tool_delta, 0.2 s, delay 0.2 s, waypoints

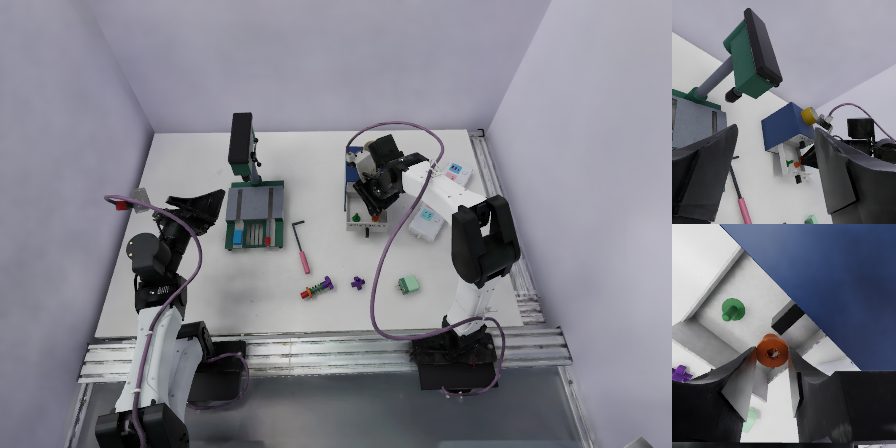R 114 849 554, -30 90 32, 72 -1 69, 31. L -273 678 464, 22 -11 97, 61 -77 -22, 76. Camera 954, 1 86 51, 100 -1 0

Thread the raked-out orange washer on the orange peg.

R489497512501498500469 L500501500500500501501
